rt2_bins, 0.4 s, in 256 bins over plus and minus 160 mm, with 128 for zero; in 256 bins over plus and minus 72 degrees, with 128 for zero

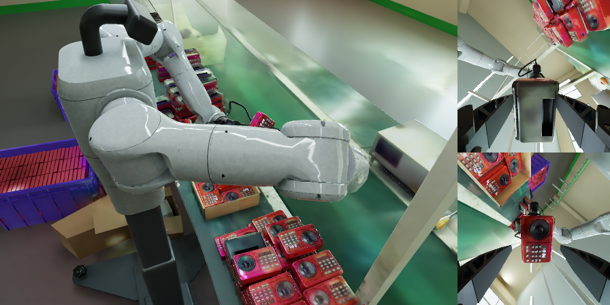R 382 -7 299, -28 93 -24, -69 -1 73, 89. L 343 38 266, 25 -93 28, 69 -3 -72, 72. Camera -1 -632 878, 28 69 -67, 93 -37 0

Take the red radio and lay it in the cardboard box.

0 119 154 121 128 128 128 1 128 128 128 128 128 128 166
